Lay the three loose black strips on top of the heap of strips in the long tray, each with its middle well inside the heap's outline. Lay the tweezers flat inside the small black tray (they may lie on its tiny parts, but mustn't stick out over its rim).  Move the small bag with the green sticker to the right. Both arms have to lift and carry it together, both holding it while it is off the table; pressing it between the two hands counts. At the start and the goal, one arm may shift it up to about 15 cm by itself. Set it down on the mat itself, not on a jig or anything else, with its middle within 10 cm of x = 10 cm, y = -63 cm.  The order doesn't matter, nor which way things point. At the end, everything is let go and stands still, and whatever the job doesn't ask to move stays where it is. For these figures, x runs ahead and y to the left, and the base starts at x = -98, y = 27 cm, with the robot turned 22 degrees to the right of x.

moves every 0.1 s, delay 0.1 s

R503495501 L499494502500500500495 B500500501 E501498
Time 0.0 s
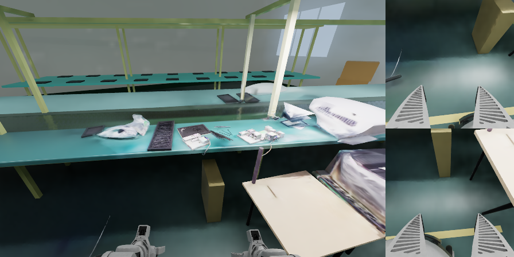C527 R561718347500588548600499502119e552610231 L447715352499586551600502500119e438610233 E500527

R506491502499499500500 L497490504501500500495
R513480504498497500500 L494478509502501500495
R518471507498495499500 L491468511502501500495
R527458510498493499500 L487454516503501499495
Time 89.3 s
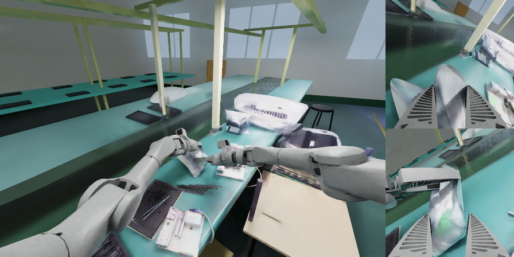C527 R510646435435551556576543549085e585570310 L504635454527554580591459497072e446573309 E500527

R499502499 L498502500500500501537
R501503499 L497498499500500501521
R503502500 L495492498
R503502500 L493479493
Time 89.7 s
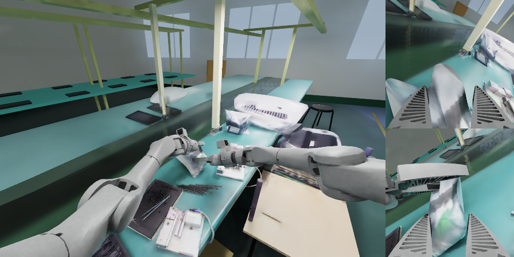C527 R509646434434551555575543550085e585570310 L505634454527554579591459496107e446574309 E500527

R503502500 L491469490
R502502501 L487466480
R502501501500502499500 L483468472
R502501503500503499500 L478480462
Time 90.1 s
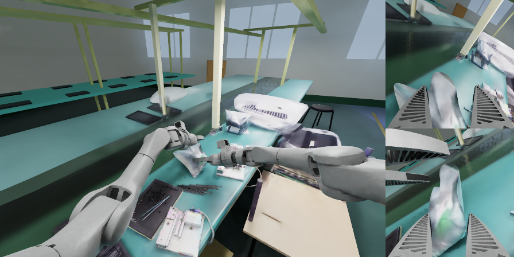C527 R509646435435551556576543549085e585570310 L502621448527554579591459497107e442580304 E500527

R503501505500504500500 L476489456
R503501508500506500500 L476496457
R502501508500506500500 L478497460
R501500508500506500500 L483499472
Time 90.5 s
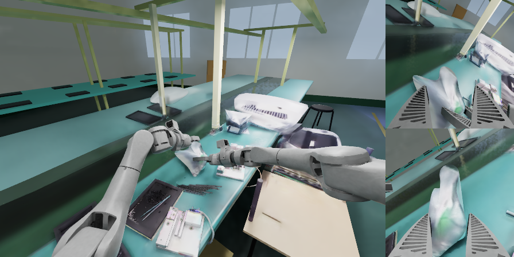C527 R510647437438552559579543544085e586570310 L495614431528554579591459496107e437590293 E500527

R501500508501507500500 L488501483
R500500508501507500500 L492501493
R500499507500506501500 L494501498
R500499508500506501500 L495501500
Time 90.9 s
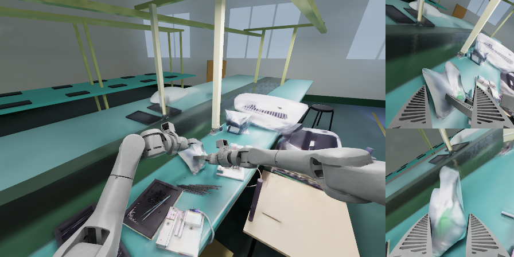C527 R511647440444552565583542537085e586570310 L493614425528554579591459496107e436594288 E500527

R499499508500506500500 L495501500
R498499508500506500500 L495501501
R498499508500507501500 L495501501
R497499508501507501500 L496501501
